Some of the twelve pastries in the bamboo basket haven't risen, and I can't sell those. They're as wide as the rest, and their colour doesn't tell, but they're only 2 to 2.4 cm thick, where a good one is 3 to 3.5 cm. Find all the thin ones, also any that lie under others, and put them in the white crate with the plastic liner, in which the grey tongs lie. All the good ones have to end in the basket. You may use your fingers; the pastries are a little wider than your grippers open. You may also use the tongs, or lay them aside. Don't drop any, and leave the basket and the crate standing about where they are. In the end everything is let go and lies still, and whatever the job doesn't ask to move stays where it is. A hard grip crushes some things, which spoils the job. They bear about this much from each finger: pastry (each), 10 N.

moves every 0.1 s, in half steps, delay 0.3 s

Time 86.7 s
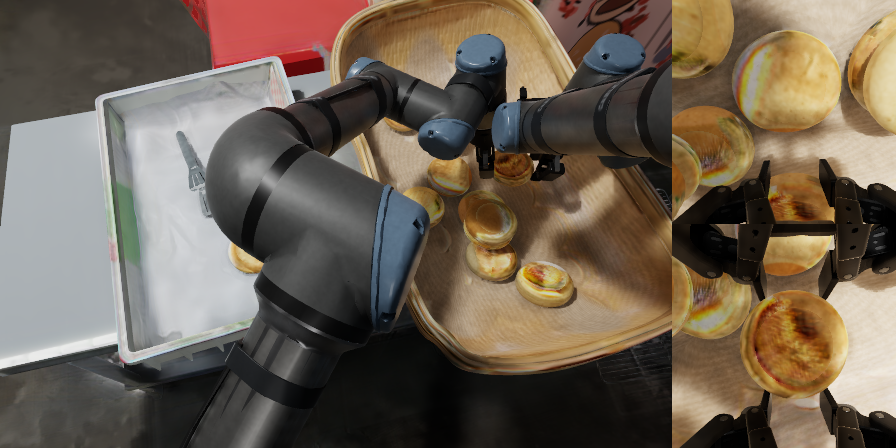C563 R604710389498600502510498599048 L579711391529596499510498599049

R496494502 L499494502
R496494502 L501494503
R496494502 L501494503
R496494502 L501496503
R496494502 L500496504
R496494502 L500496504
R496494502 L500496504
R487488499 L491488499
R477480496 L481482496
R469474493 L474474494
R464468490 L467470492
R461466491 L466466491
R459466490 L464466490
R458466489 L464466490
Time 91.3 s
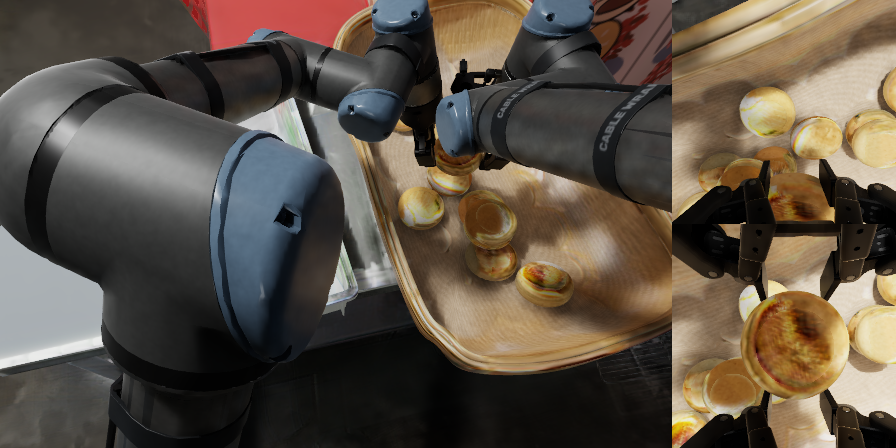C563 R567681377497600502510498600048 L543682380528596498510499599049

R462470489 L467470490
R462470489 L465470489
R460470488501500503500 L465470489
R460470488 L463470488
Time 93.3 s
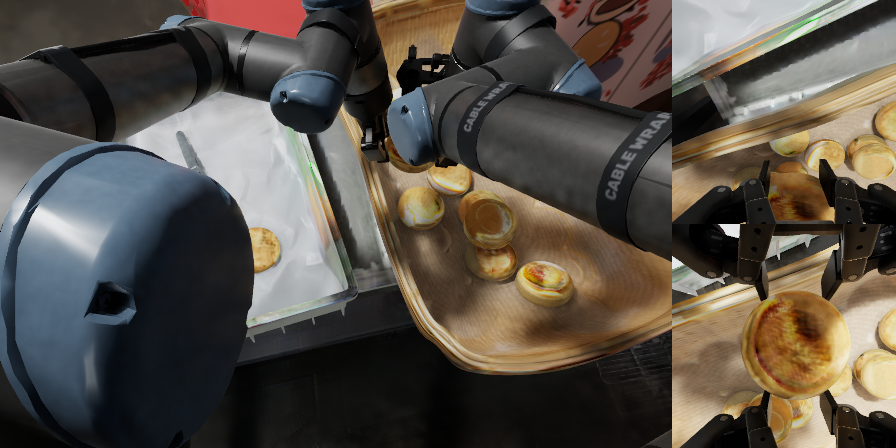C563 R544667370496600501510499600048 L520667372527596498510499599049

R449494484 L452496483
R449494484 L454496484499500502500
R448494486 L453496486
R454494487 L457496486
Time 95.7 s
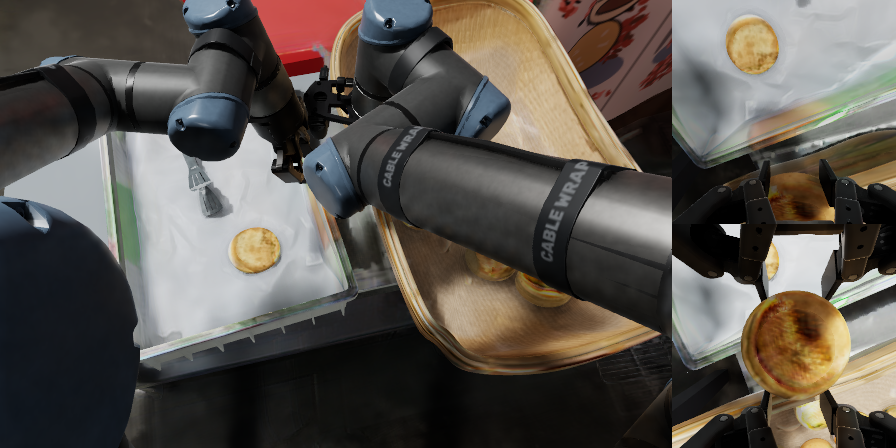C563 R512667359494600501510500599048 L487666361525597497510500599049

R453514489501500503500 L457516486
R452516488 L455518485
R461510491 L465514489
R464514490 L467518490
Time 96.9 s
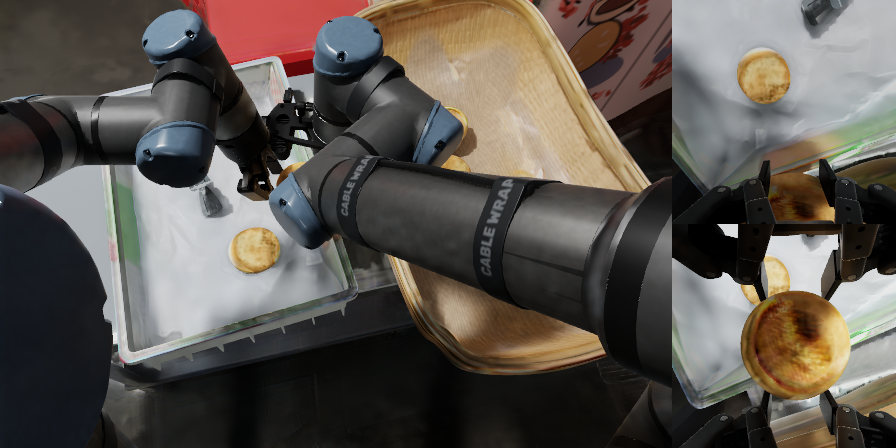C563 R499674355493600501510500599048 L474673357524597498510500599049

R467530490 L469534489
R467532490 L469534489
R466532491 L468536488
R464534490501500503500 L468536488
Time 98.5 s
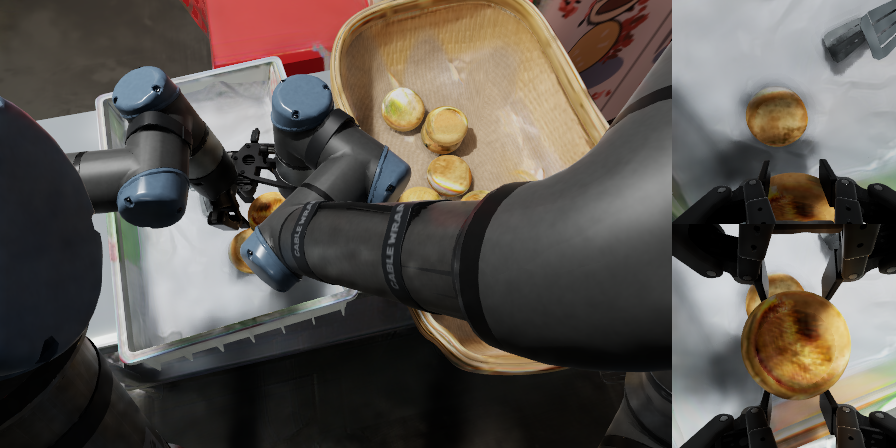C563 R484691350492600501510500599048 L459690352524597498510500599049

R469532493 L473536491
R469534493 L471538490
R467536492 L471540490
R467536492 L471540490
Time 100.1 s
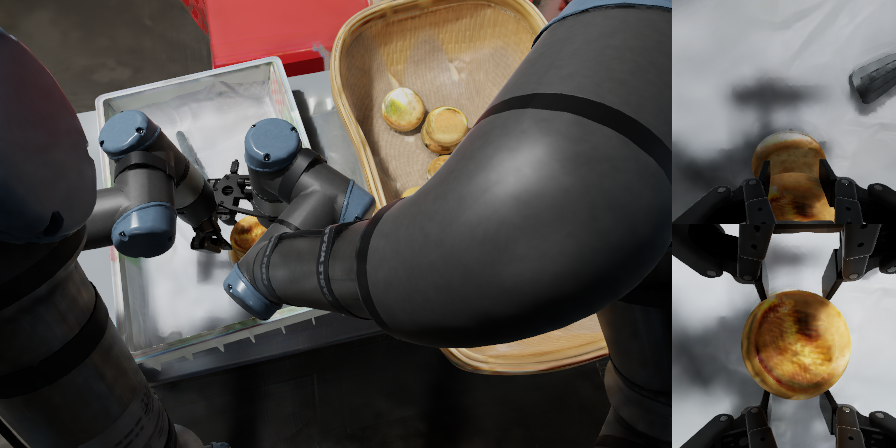C563 R473707347492600501510500599048 L449706349524597498510500599049

R491514499 L495518497
R491512499 L495516497
R493510500 L494516499
R493508500 L494514499
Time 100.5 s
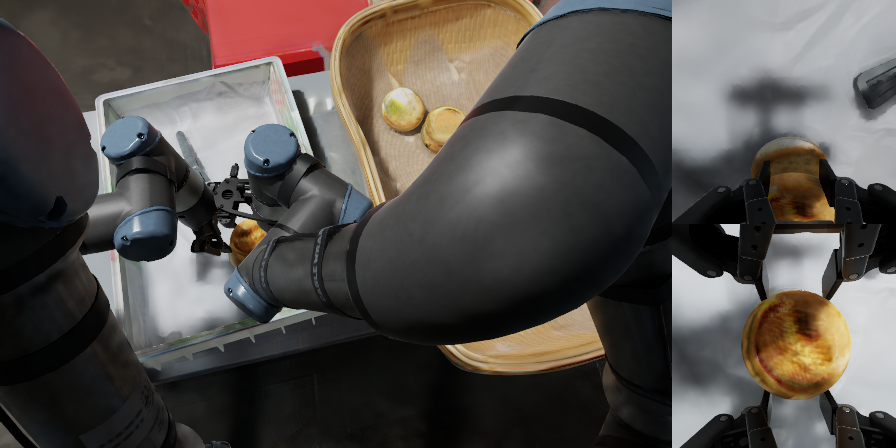C563 R473709346492600501510500599048 L448708349524597498510500599049

R493508500 L496512500
R493506500 L497512498
R493506500 L497510498
R493506500 L497510498
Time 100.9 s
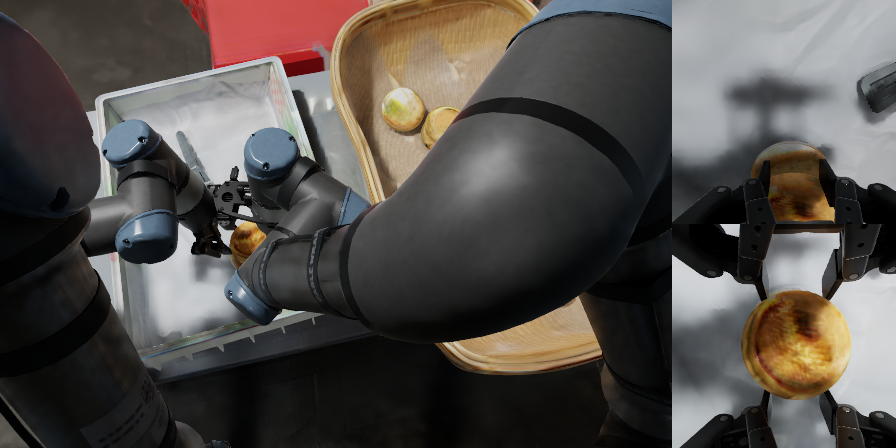C563 R472711346492600501510500599048 L448710349524597498510500599049

R493506500 L497510498
R493504500 L497510498
R493504500 L497510498
R493504500 L497510498
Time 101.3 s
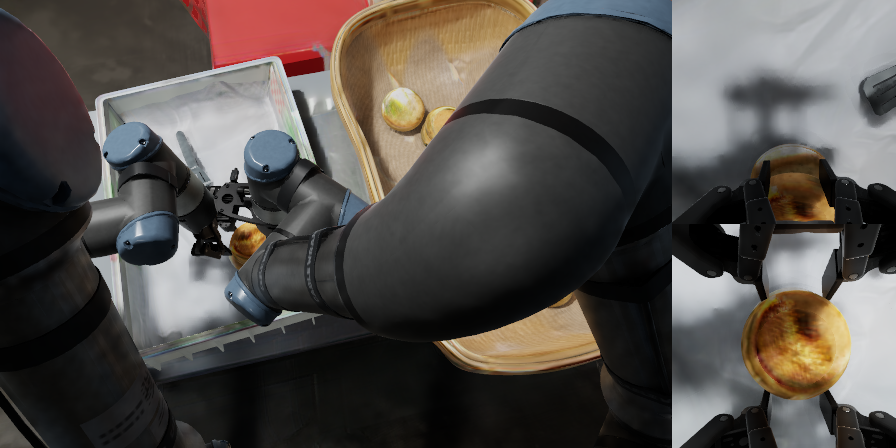C563 R472712346492600501510500599048 L448711348524597498510500599049

R493504500 L496510500
R493504500 L496510500
R493504500 L496510500
R493502500 L496506500
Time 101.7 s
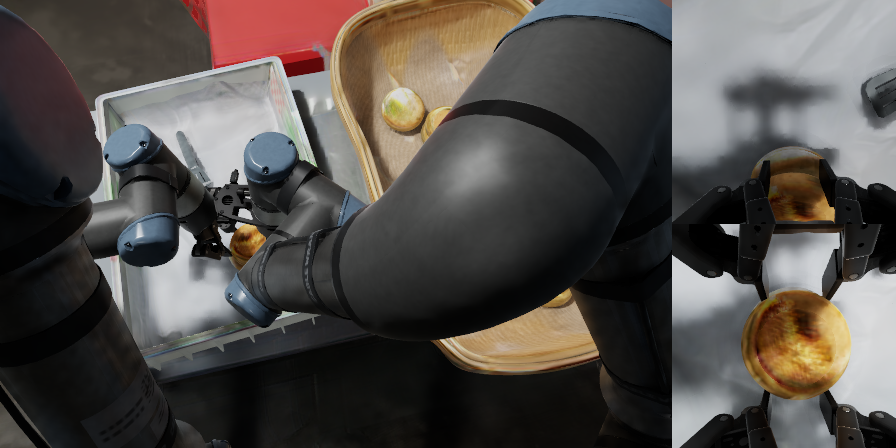C563 R472713346492600501510500599048 L448712348524597498510500599049

R495500501 L497504498
R495498501 L497502498
R495498501 L498502499
R495498501
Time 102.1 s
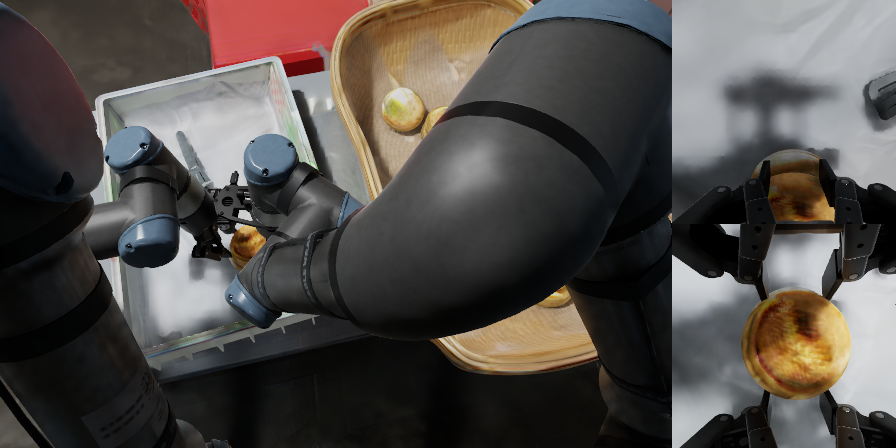C563 R472714346492600501510500599048 L447713348524597498510500599049

R495498501
R495498501
R495496501
R495496501
R495496501
R495496501
R495496501
R495496501
R500496500 L493502500
R504496500 L488502500
R507494500 L486500501
R510492499 L484498500
R510480499 L486484501
R507468500 L490472501
R504460500 L492462502
R503454499 L494454503
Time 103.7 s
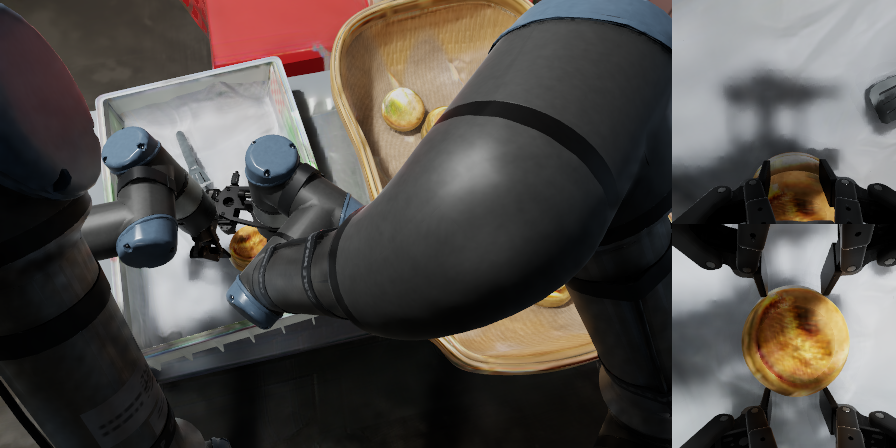C563 R472714346492600501510500599048 L447713348524597498510500599049

R502454501 L495456501
R506454501 L500456504
R511454504 L505456508
R518454506 L513456510501498503500
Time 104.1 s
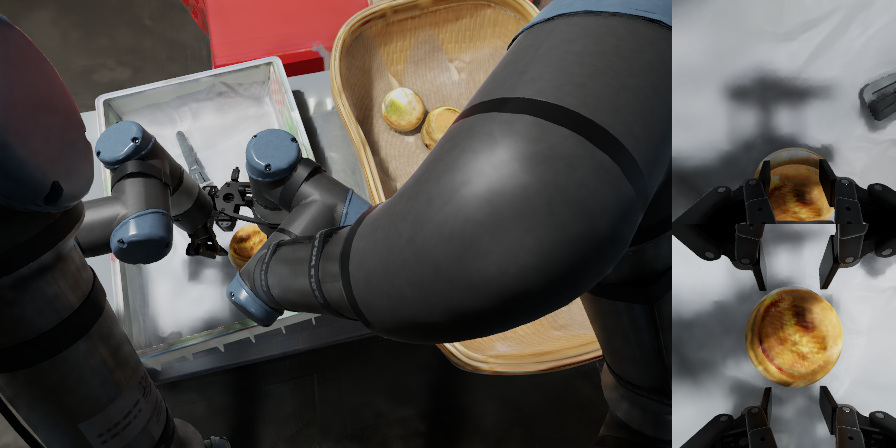C563 R473711346492600501510500599048 L446710348524597498510500599049

R521454508 L516456512
R523454509 L518454513
R524454510 L518454513
R524454510 L520454514
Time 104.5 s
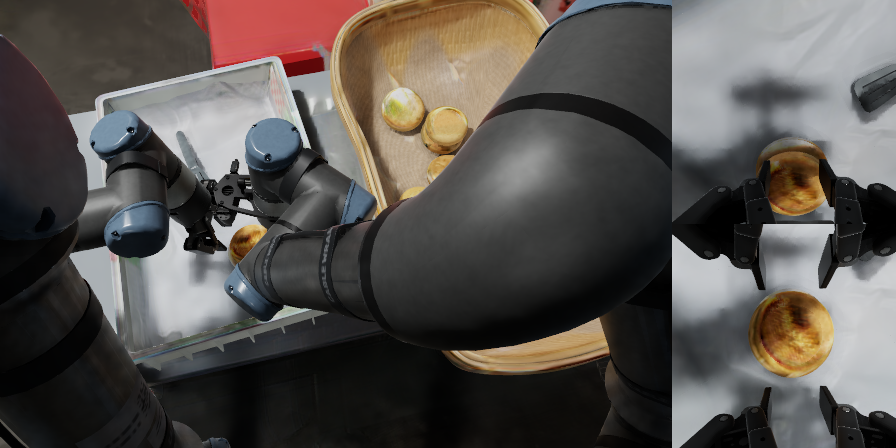C563 R474705346492600501510500599048 L447705348524597498510500599049

R521462508 L514464511
R521464508 L516464512
R523464509 L518466513
R526462511499500502500 L522464513
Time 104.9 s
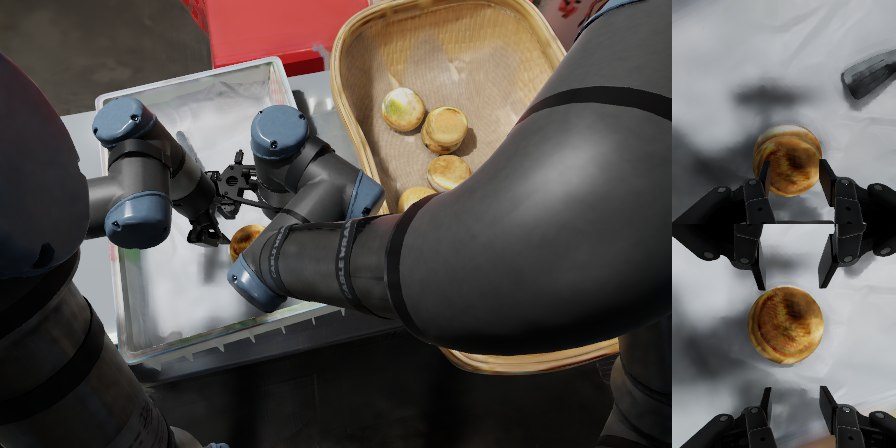C563 R476700348492600501510500599048 L449699350523597498510500600049

R528460512 L524462514
R531460511 L526460515
R531458511 L526460515
R531458511 L526460515
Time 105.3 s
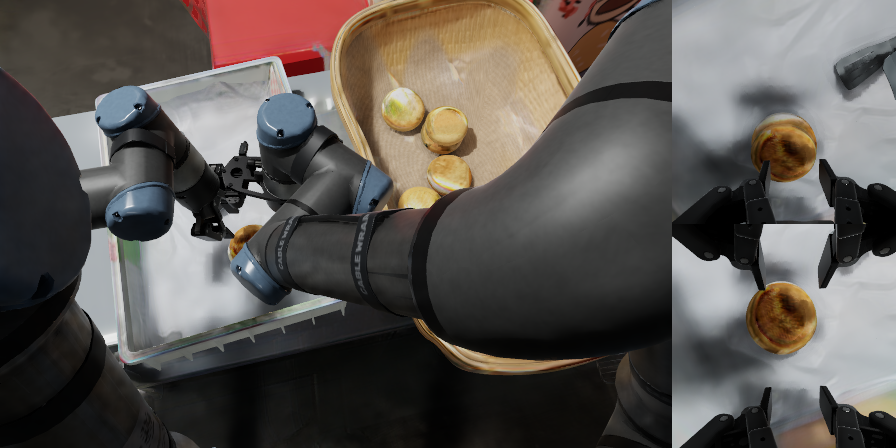C563 R479696349492600501510500599048 L452695351523597498510500600049

R524466510 L520466514
R526466511 L520468514
R527468509502498501500 L521468515
R529466510 L524466514501500503500
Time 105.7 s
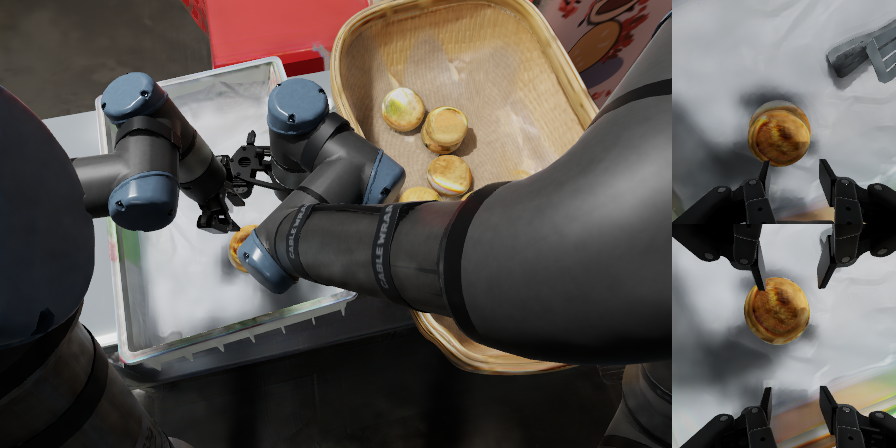C563 R482691350491600500510500599048 L455691352523597498510500600049

R531464511 L526464515
R532462512 L528462516
R534462513501500503500 L528462516
R534460513 L528460516
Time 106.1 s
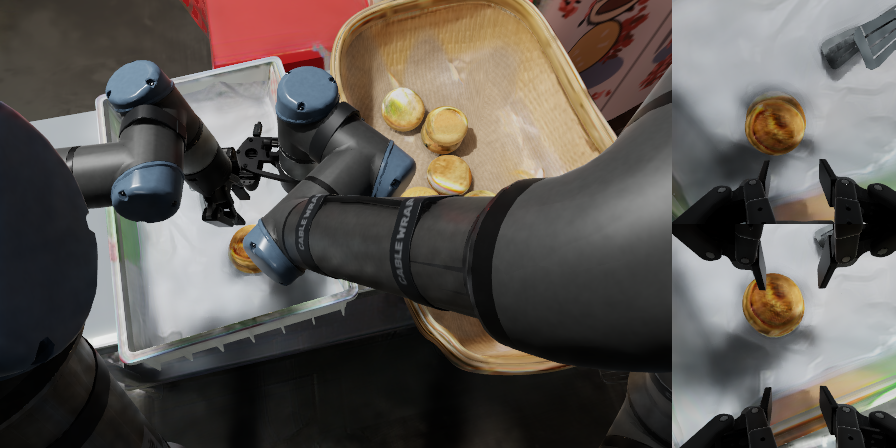C563 R485688352491600501510500600048 L458687353523597498510500600049

R527468509 L522468513
R527468509 L522468513
R527468509 L521468515
R531466511 L523466516501500503500
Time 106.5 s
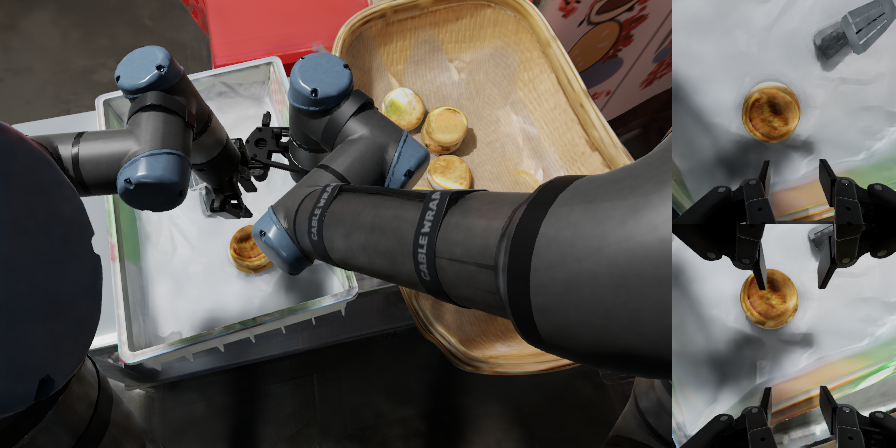C563 R489684353490600501509500600048 L462683355522597498510500600049

R532464512 L525464517
R531462514 L528464516
R531460514501500503500 L528462516
R531460514 L528462516501498503500
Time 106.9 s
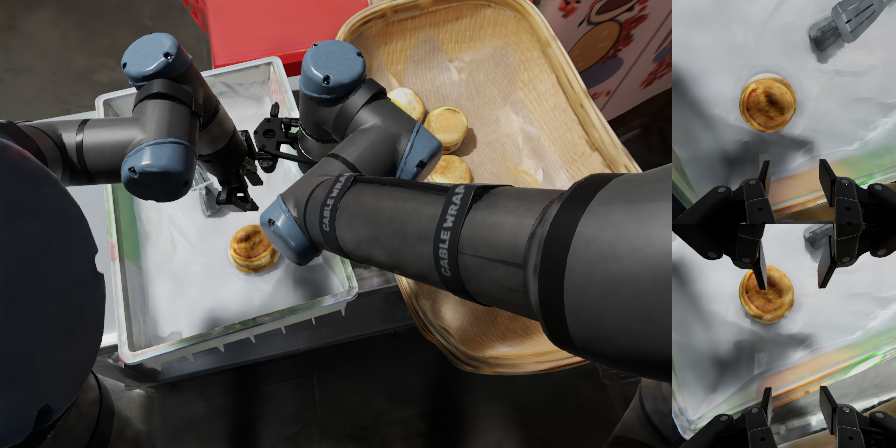C563 R492681354490599501509500600048 L464680356522597498510500600049

R526466511 L522468513
R528468512 L522470513
R530470513501500503500 L524470514
R531468514 L528470516501500503500
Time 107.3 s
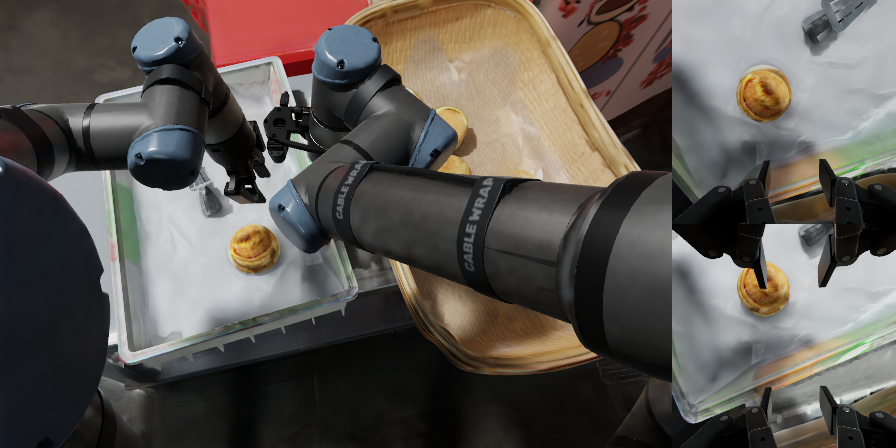C563 R496676356489599501509500600048 L468676358521598498510500600049

R533468515 L529468517
R535466516500498504500 L531468518
R535466516 L531468518500498504500
R533468515 L528472516
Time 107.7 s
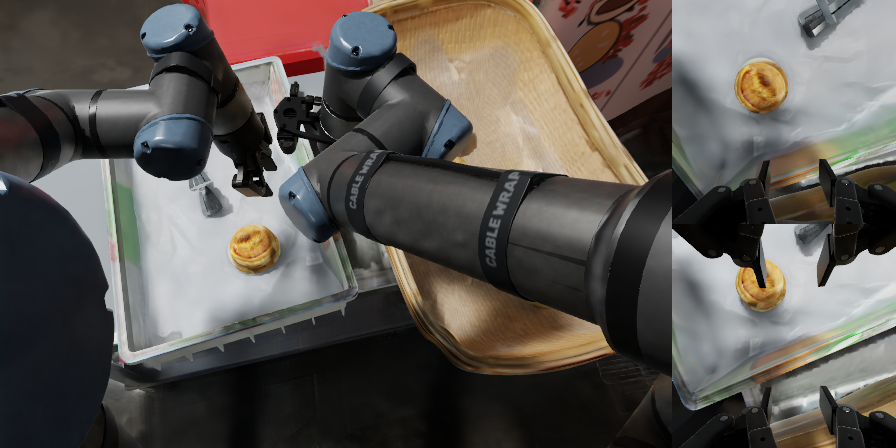C563 R500673357489599501509500600048 L472672359521598498509500600049

R535474516501500503495 L529478517500498504495
R537478515501500503495 L533484519500498504495
R541482517501500503495 L534488520501500503495
R543484518 L539490521
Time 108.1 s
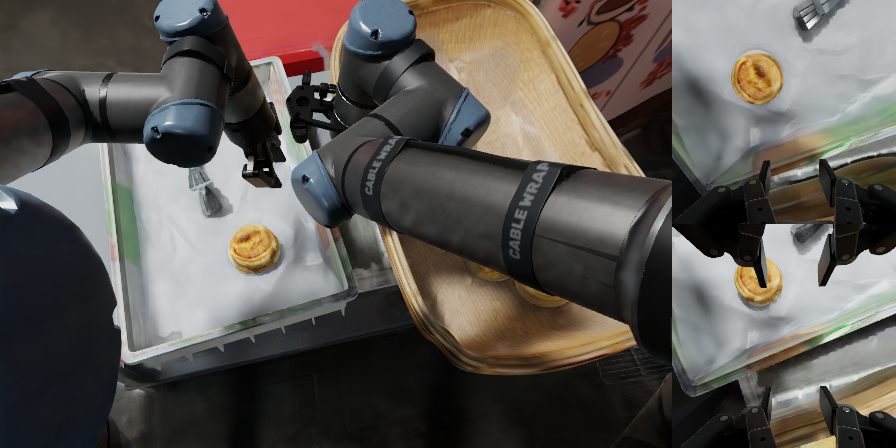C563 R503670359487599501509500600048 L475669361520598498509500600049

R544486519 L539490521501500503500
R544488519500500504500 L539492521
R539488516 L533492519
R539490516 L533494519500498504500
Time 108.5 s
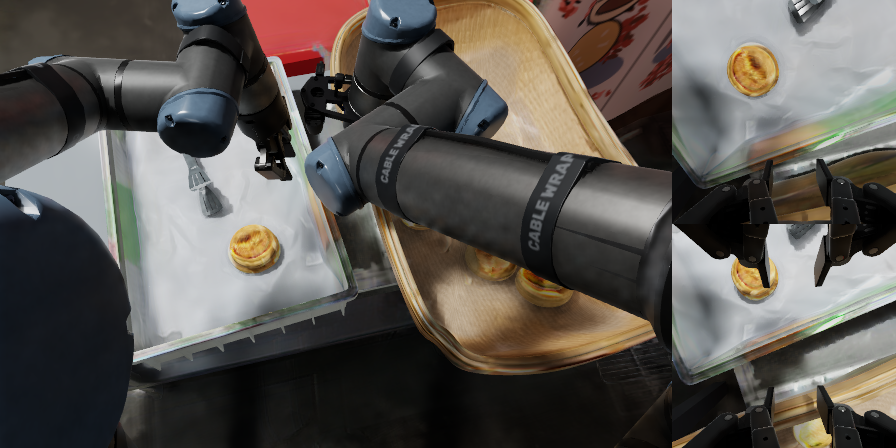C563 R508667361486599501509500600042 L480667363519598498509500600044

R539492516 L534496520
R541494517501498503500 L537498520
R543494518 L539500521500498504500
R544494519500498504500 L539500521
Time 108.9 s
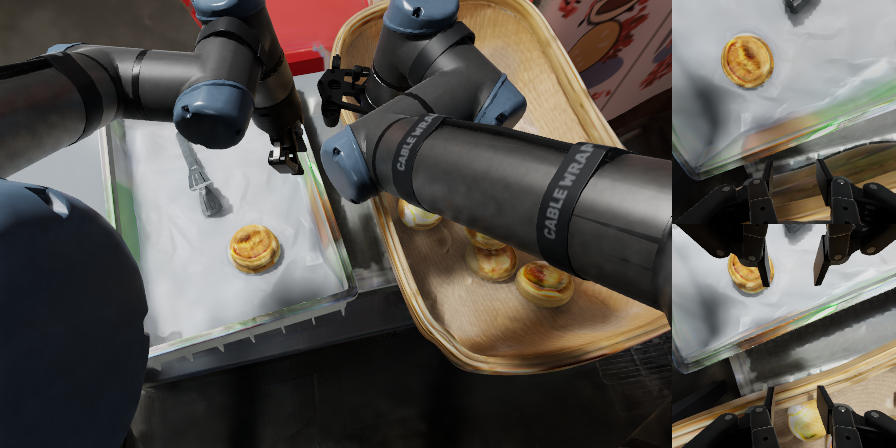C563 R513667363485599501509501600042 L485666365518598498509500600044

R544494519 L541500522
R546494520501500505500 L541500522500500504500
R537496515 L531500518
R537498515 L531500518
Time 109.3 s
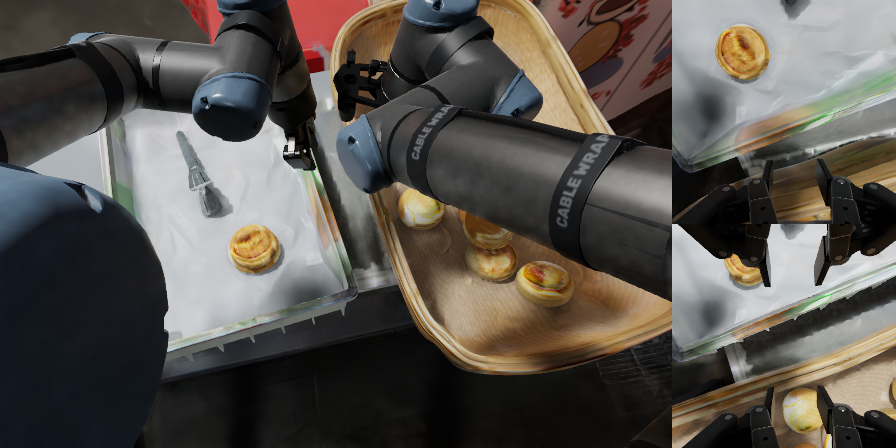C563 R518666366484599501508501600042 L490666367516599498508501600044

R537498515 L533500519500500504500
R542498516501500503500 L534500520
R544498517 L539498521501498505500
R545498518500498504500 L539498521
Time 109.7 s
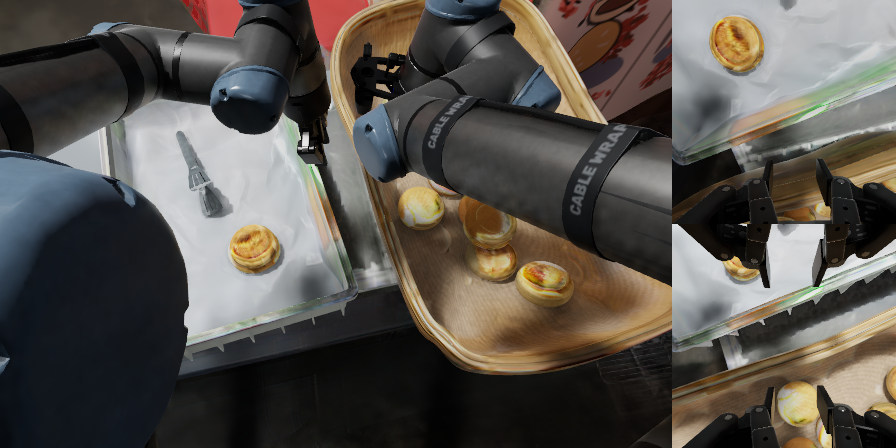C563 R523666368482598501508500600042 L494666370515599498509501600044

R544498519 L541500522
R546498520 L541500522
R537498515 L531500518
R537498515500500504495 L531500518500498504495
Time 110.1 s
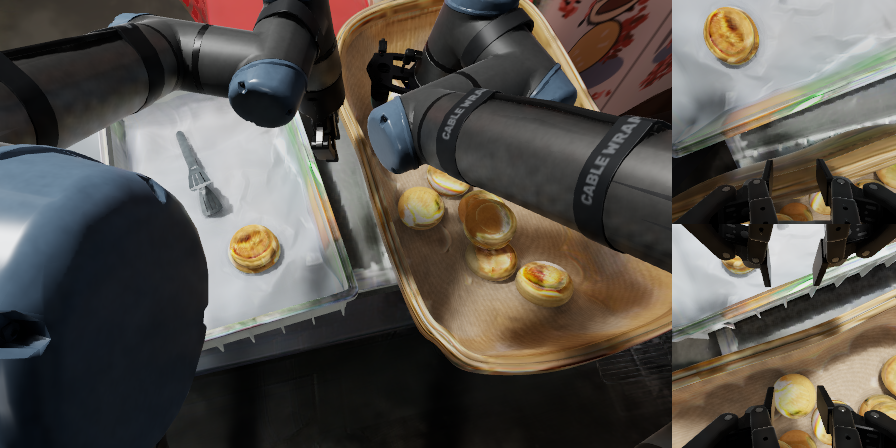C563 R528666370481598501508500600042 L499666372514599498508501600044

R537498515500500504495 L533500519500498504495
R541498517500500504495 L534500520500498504495
R543498518 L539500521
R544498519 L539500521
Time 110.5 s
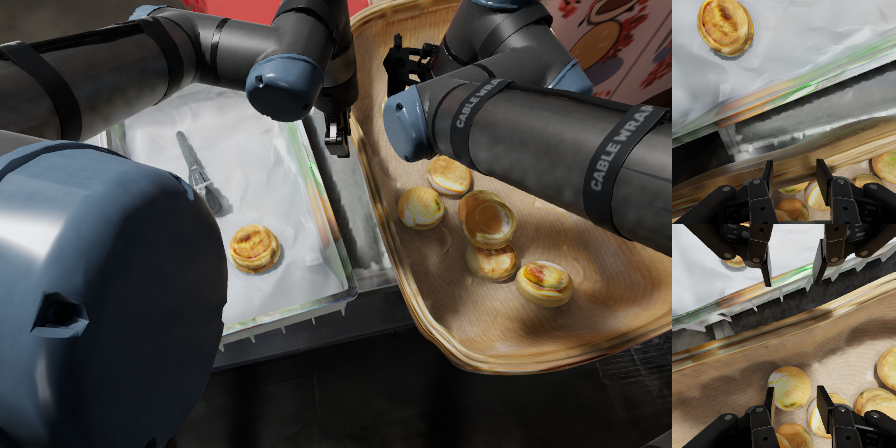C563 R533666372480598501507501600042 L504666374513599498508501600044

R544498519 L541500522500500504500
R544498519501500503500 L541500522
R537498515 L533500519
R537500515 L531502518
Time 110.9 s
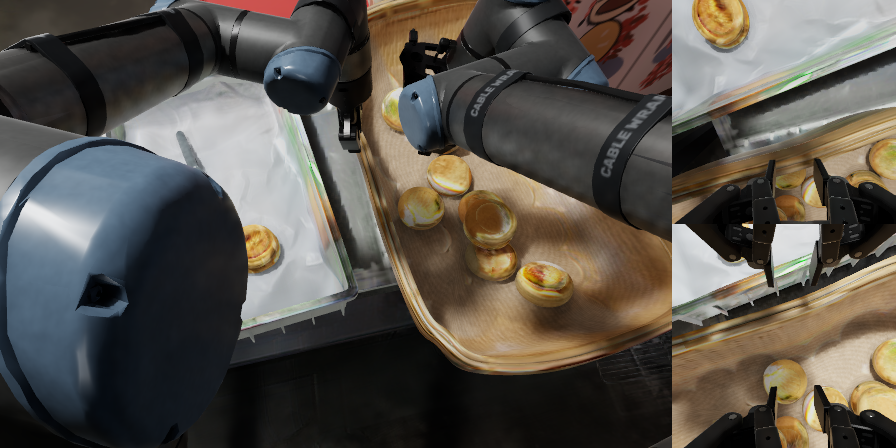C563 R538666374478598501507501600037 L508666376511599498507501600039

R537504515500500504500 L533504519501500503500
R539506516 L534506520
R543506518 L537508520501498503500
R545506518 L539508521
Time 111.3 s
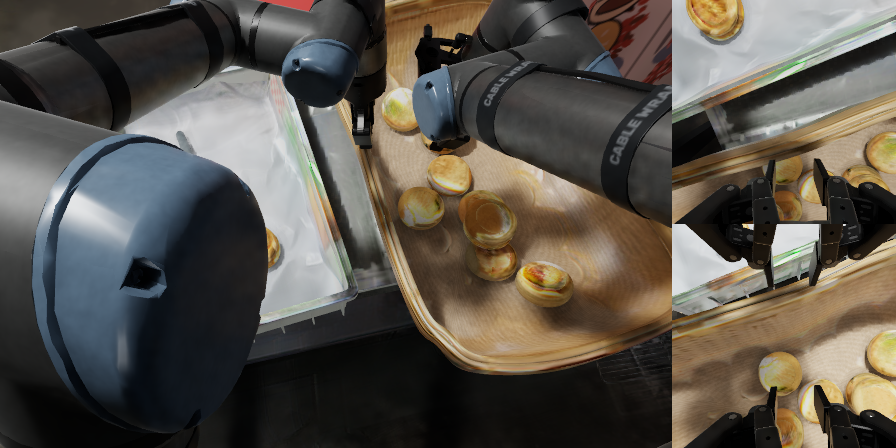C563 R543666376478597501507501600037 L513667378510599498508501600039

R545506518501498503500 L539508521500498504500
R537506515 L533508519
R536512514 L531514518
R534518513 L529520517
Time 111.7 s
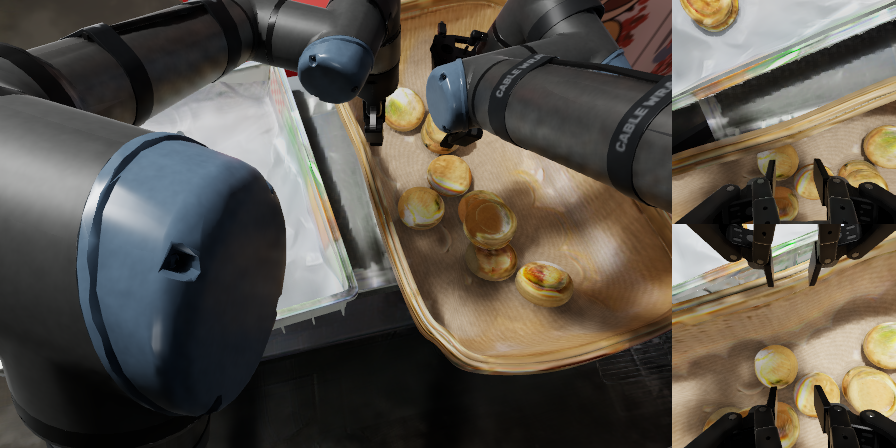C563 R548666378476597501507501600037 L518667380509600498507501600039

R533524515 L529526517
R533526515501500503500 L529530517501500503500
R535528516 L531530518
R533528515 L529530517
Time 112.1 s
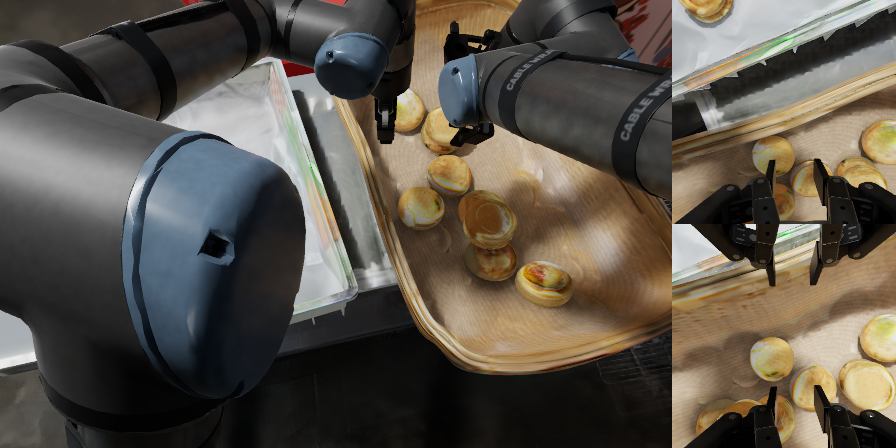C563 R553668380476597501507501600037 L522669382508600498507501600039

R531532514 L528532516
R528534512 L526536515
R526536511 L523538516
R525538513 L521540515501498503500
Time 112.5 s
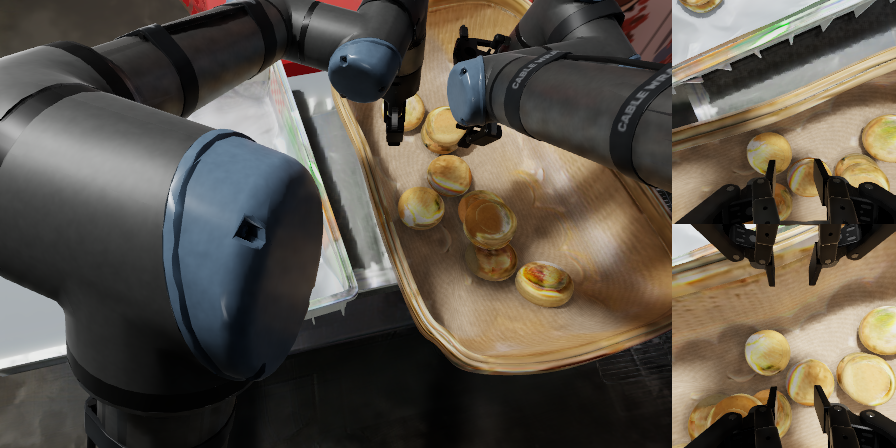C563 R557672382475597501507501600037 L526673383507600498507502600039

R525540513501500503500 L521540515
R523540512 L521542515
R523540512 L521542515
R520532509 L516534512
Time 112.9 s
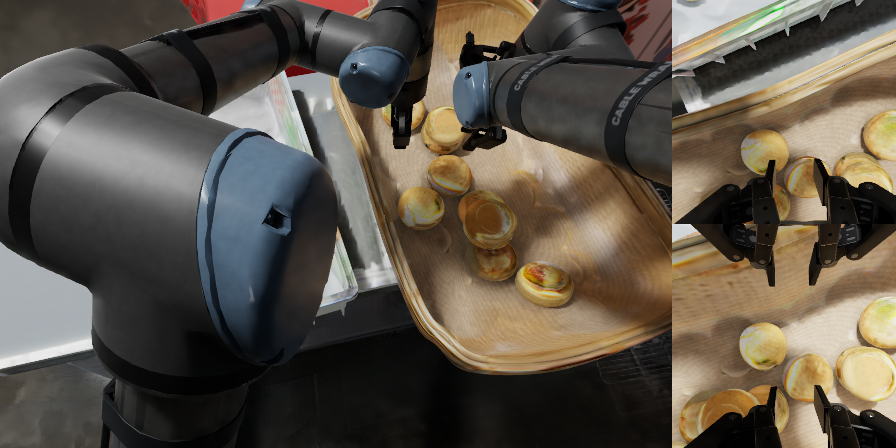C563 R560676383474597501507501600037 L529677385507600498507501600039

R520532509 L516534512
R520534509 L516534512
R521536508 L518538513
R523538509 L520540514
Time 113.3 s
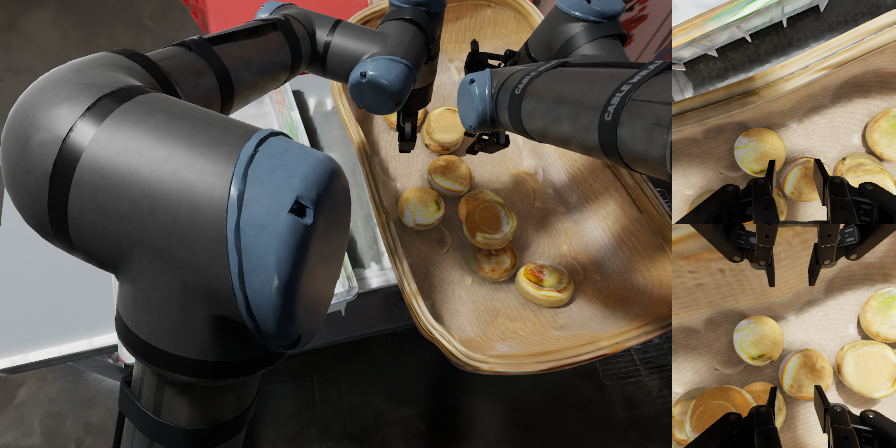C563 R563681384474596501507501600037 L532682386506600498506502600039

R523540509 L520542514
R523540512 L520542514
R523540512 L520542514
R520532509 L516534512
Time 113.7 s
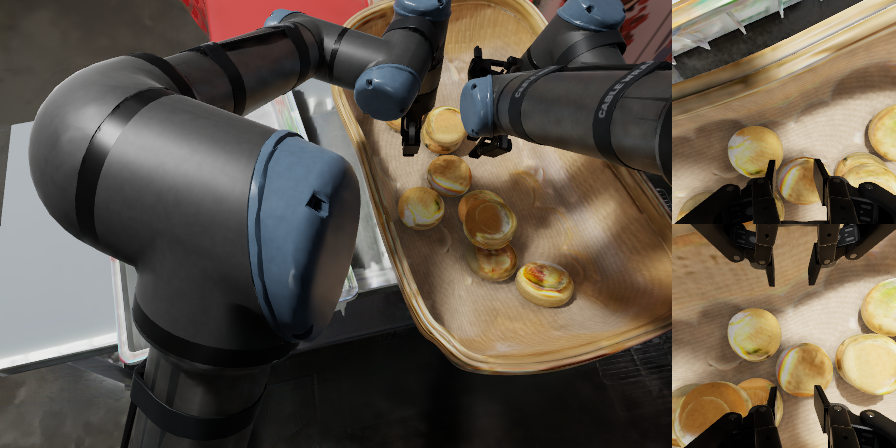C563 R565685385473596501507501600037 L534686387506600498506502600039

R518532508 L516534512
R520534509 L516536512
R520536509 L518538513501500503500
R522538511 L520540514
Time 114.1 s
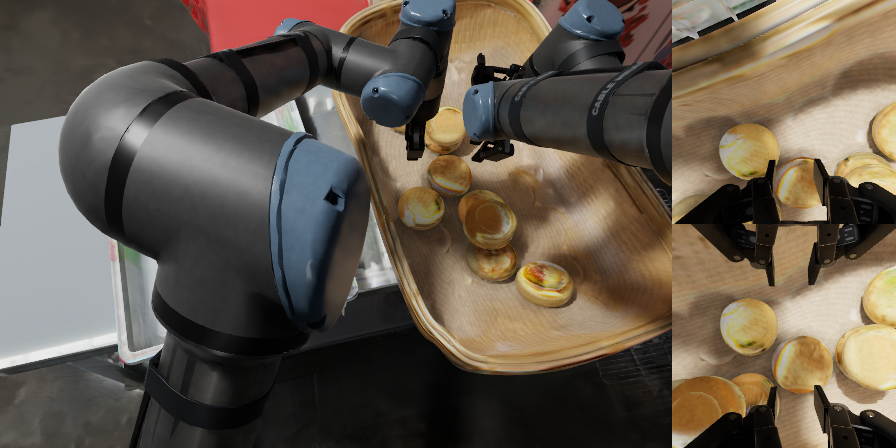C563 R567690387473596501507501600037 L536691388506600498506502600039

R522540511 L520542514
R522540511499500502500 L520542514
R522540511 L520540514
R520534509 L516534512
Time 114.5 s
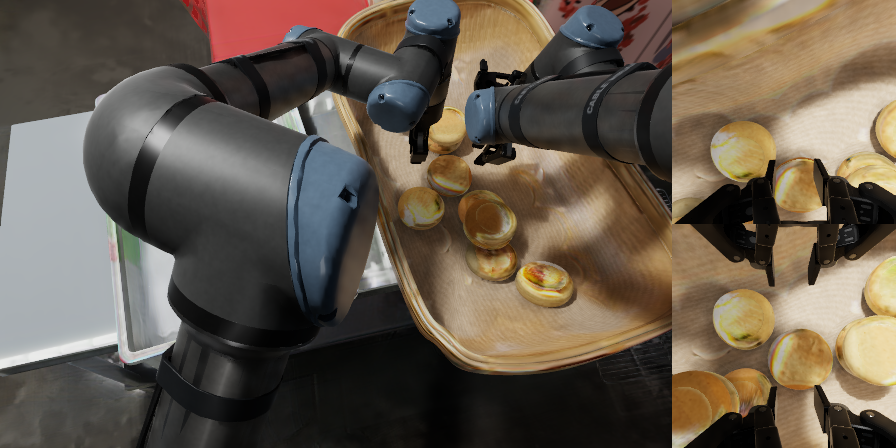C563 R570694388473596501507501600037 L539696389506600498507502600039

R517532507 L514532511
R515528506 L511530509
R513528505 L509530508
R511526504 L508528510
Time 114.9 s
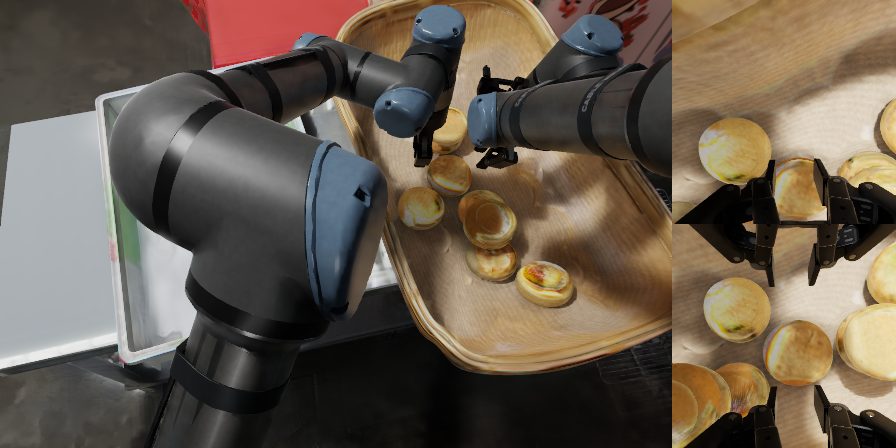C563 R573699389473596501507501600037 L542700390505600498507502600039

R509524505 L507526509
R509522505 L507524509
R507520504 L505522508
R507518504 L505520508
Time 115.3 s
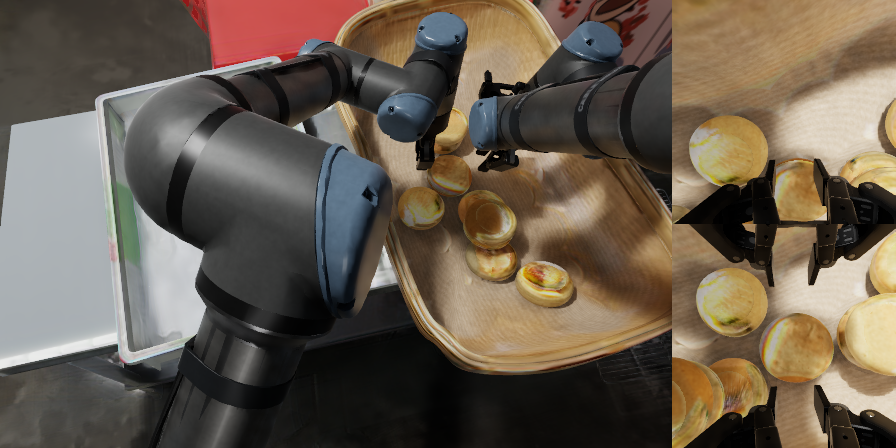C563 R574703389473596500507501600037 L543704391505600498507502600039

R507516504 L503518506
R505514503 L503516506
R505512503 L501514505
R505512503 L501514505
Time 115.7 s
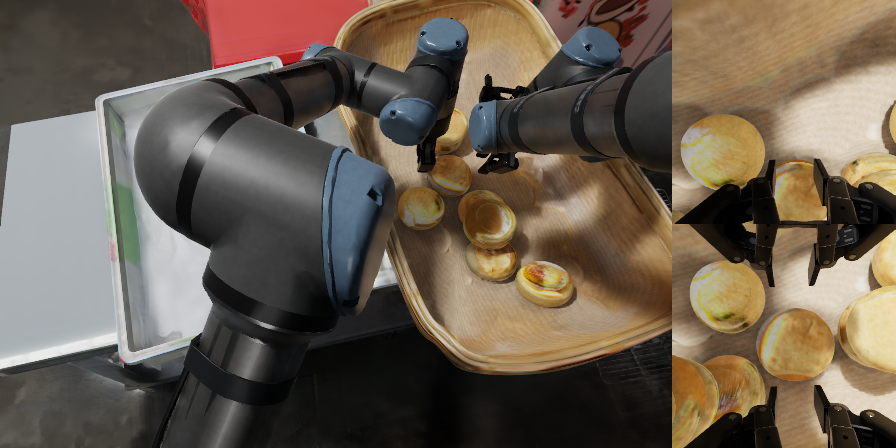C563 R575706390473596500507501600037 L544707391505600498507502600039

R503510502 L501512505
R503510502 L501510505
R503508502 L501510505
R503508502 L501508505
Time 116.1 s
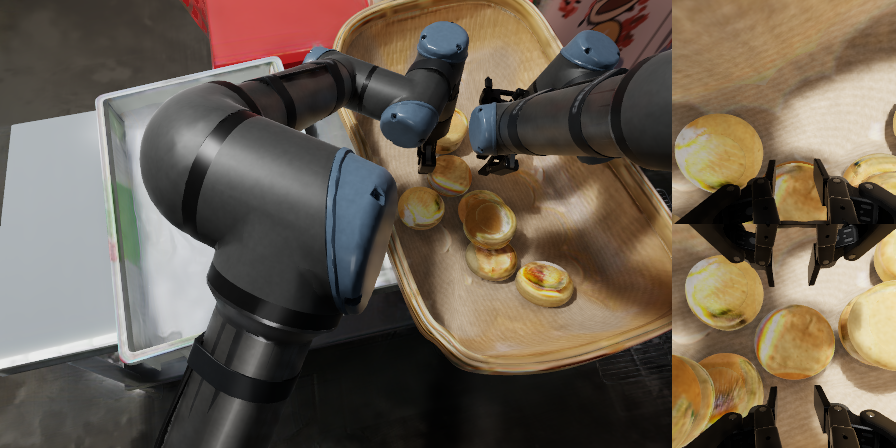C563 R576707390473596500507501600037 L545709392505600498507502600039

R503506502 L501508505
R503506502 L501508505
R503506502 L500508504
R503506502 L500508504
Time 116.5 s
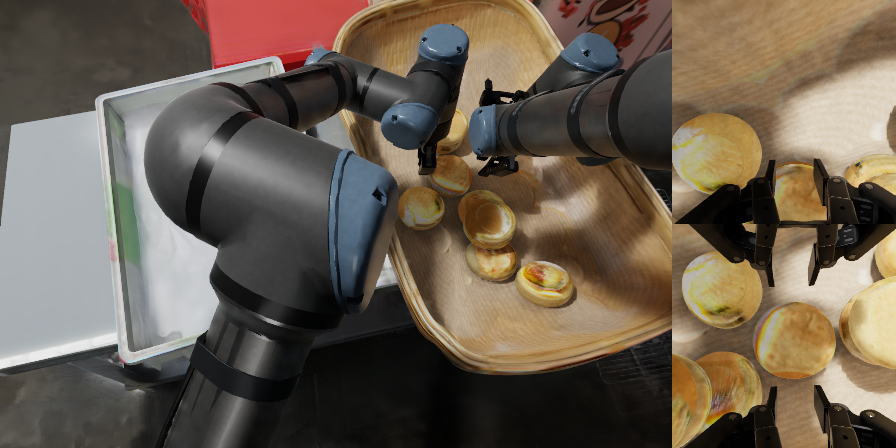C563 R576709390473596500507501600037 L545710392505600498507502600039

R503506502 L500508504
R503506502 L500508504
R503506502 L501508505
R503506502 L500508507
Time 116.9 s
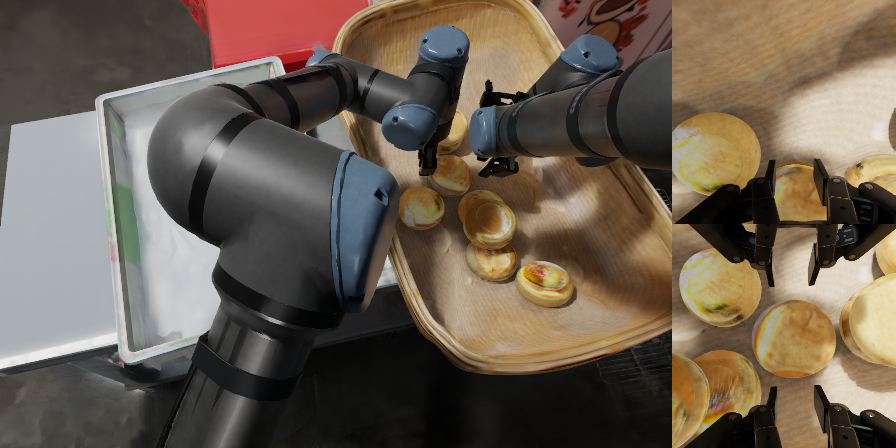C563 R576709390473596500507501600037 L545711392505600498507502600039

R502504501 L499506506
L499504506
L498502503
L498502503
